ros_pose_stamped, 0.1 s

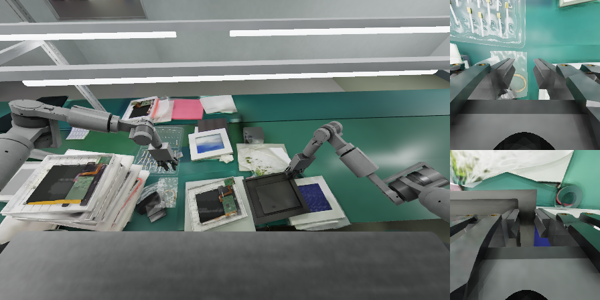R 520 -387 105, -1 2 -100, 20 -98 -2, 25. L 547 322 148, -1 0 -100, 8 -100 0, 31. Base. Camera 106 -1 889, 61 1 -79, 0 -100 -1
right_pose: {position: {x: 0.5195, y: -0.3872, z: 0.1046}, orientation: {x: -0.995, y: -0.101, z: 0.004, w: 0.012}}
right_gripper: {position: 0.0252}
left_pose: {position: {x: 0.5472, y: 0.3219, z: 0.1476}, orientation: {x: -0.999, y: -0.040, z: 0.003, w: 0.001}}
left_gripper: {position: 0.0311}
base: {forward: 0.0000, left: 0.0000, turn_left: 0.000}

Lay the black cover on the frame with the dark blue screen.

right_pose: {position: {x: 0.5196, y: -0.4449, z: 0.1033}, orientation: {x: -0.995, y: -0.094, z: 0.006, w: 0.015}}
right_gripper: {position: 0.0000}
left_pose: {position: {x: 0.5472, y: 0.3219, z: 0.1476}, orientation: {x: -0.999, y: -0.040, z: 0.003, w: 0.000}}
left_gripper: {position: 0.0302}
